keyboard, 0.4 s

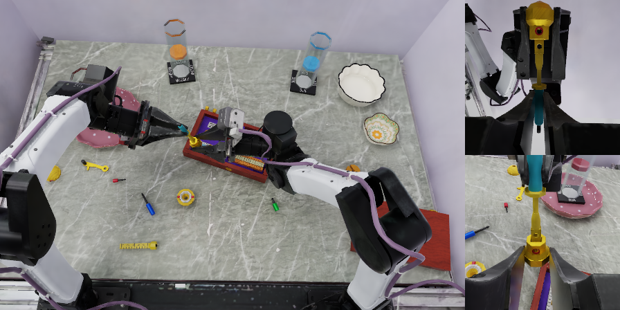R -45 703 335, -99 5 12, 11 -14 98, 25. L -82 636 329, 91 41 -5, 11 -14 98, 9. Camera 851, 4 92 40, 100 -5 0

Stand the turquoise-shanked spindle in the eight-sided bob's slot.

R> x14 L> d1 f5 w1 i1 x9
